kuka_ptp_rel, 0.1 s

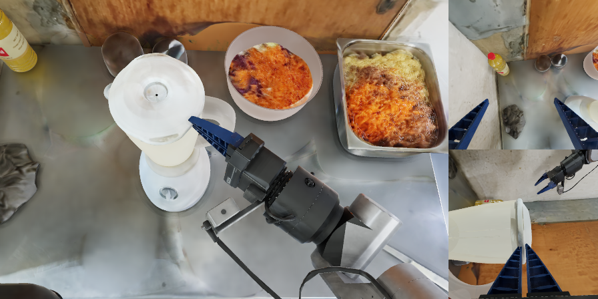R joints -30 -131 54 -132 117 53 29, 368 -195 411, 61 79 1, 0 -1 100, 5. L joints 24 164 39 -55 -31 -71 -94, 537 219 506, 57 -8 -82, -14 -99 0, 101. Camera 156 -211 873, 35 -5 -94, -1 -100 5

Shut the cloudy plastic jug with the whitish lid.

R: PTP_REL {A1 0.05, A2 0.18, A3 0.07, A4 0.02, A5 0.08, A6 -0.09, A7 -0.14}
R: GRIP(18.2)
